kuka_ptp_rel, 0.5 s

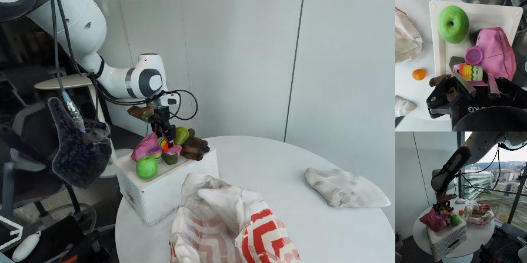R joints 10 22 13 -112 -8 135 28, 572 233 216, 0 0 -100, 1 100 0, 65. Camera 196 -383 596, 61 67 -43, 71 -70 -8

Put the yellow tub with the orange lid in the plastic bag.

PTP_REL {A1 -0.41, A2 -4.38, A3 0.66, A4 1.85, A5 1.65, A6 -6.12, A7 -1.10}
GRIP(25.0)
